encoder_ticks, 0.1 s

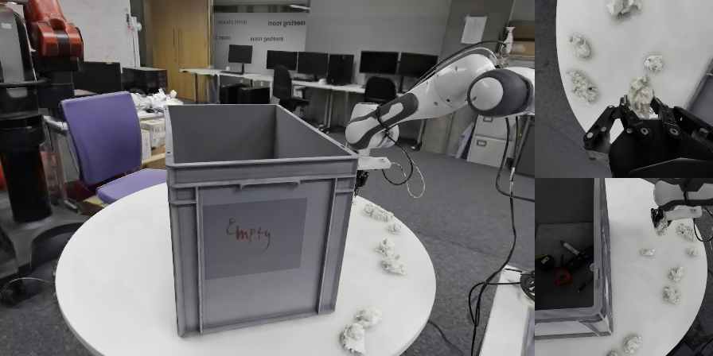R joints -21 43 0 -86 4 132 5, 678 -253 116, 5 3 -100, 49 87 5, 53. Camera 185 886 649, 56 -74 -37, -78 -62 5
1807,2537,2048,1067,2092,3551,2110,53

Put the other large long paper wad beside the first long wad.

1788,2616,2051,1186,2070,3518,2037,13
